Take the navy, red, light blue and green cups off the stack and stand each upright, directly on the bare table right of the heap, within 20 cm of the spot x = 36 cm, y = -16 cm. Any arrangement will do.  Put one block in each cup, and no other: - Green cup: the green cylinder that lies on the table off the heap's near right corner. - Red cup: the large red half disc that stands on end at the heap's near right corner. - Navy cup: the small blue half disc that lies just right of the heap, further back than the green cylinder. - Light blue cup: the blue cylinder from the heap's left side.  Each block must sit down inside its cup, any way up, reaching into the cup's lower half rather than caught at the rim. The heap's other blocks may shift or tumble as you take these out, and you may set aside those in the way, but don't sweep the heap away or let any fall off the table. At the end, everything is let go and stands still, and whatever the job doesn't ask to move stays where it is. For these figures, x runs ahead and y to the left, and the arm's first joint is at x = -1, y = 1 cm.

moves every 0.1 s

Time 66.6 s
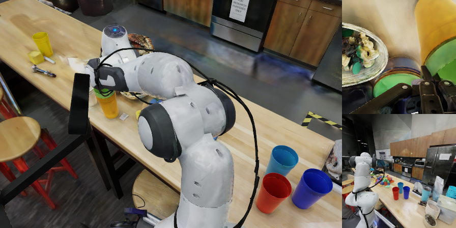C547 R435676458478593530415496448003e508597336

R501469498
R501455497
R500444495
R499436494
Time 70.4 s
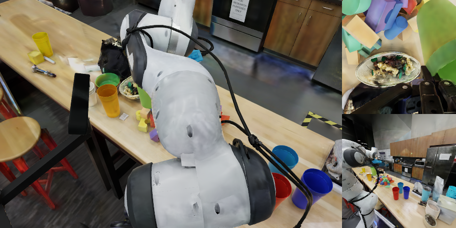C547 R489637428477593528415495447003e509586289

R583509431502512500497
R581510430502513500497
R579511429502514500497
R577512428502514500497
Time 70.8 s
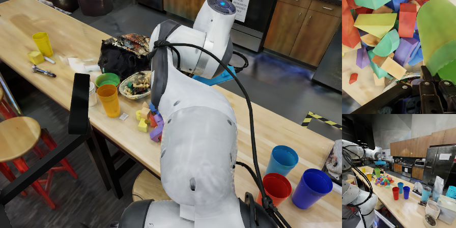C547 R513638411480593531410495457003e507590272

R577513428502514500497
R578515428501514499497
R579518429501514498497
R577525431501513498497
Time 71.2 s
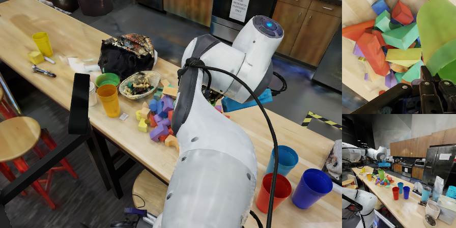C547 R536641394483593534405494469003e503595260

R575531434501511498497
R570540438500508498497
R566547442500505498497
R557551450500503498497
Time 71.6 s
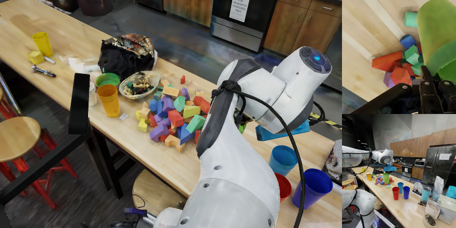C547 R558650377486593534403494475003e500598255

R551552458
R538551468
R528550476
R517551484
